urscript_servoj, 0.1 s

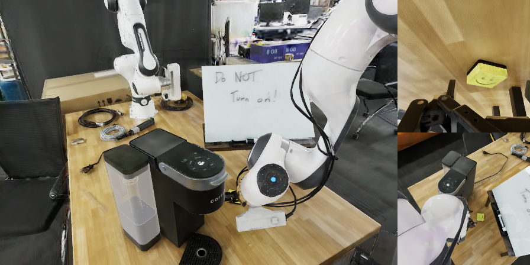R joints -32 43 19 -123 -133 146 146, 563 -143 55, 49 -42 -77, 64 77 -1, 84. Camera 217 403 669, 61 -63 -48, -73 -68 -4
servoj([-0.5615, 0.7578, 0.3376, -2.1450, -2.3282, 2.5408, 2.5507])
rq_move(14)

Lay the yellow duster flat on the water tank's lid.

servoj([-0.5715, 0.7683, 0.3446, -2.1297, -2.3417, 2.5514, 2.5488])
